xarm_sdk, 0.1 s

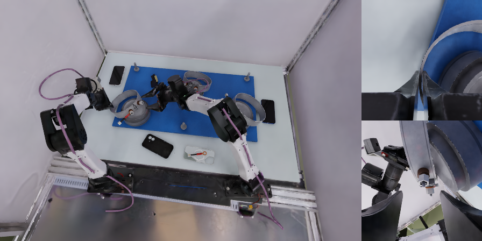R 384 167 123, 20 89 -42, -44 -30 -85, 58. L 397 373 55, 57 -12 -81, 23 -92 30, 5. Camera -149 -25 937, 47 3 -88, 3 -100 -1
right.set_servo_cartesian([383.7, 166.7, 122.6, -116.2, 19.6, -22.0])
right.set_gripper_position(557)
left.set_servo_cartesian([396.6, 373.1, 55.4, 159.6, -29.9, 24.6])
left.set_gripper_position(47)

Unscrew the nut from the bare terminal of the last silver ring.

right.set_servo_cartesian([384.5, 174.9, 117.2, -116.0, 20.7, -21.9])
left.set_servo_cartesian([396.5, 373.1, 55.4, 159.6, -29.8, 24.7])
left.set_gripper_position(0)
